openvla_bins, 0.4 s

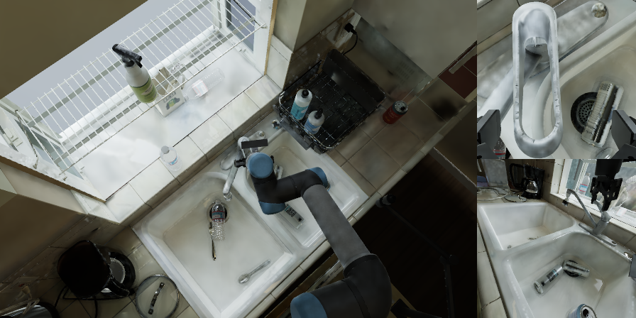R 56 6 1284, -4 -5 100, 99 -12 3, 85. Camera 1399, 0 -29 -96

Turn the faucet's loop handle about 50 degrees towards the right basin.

153 112 134 127 107 58 255
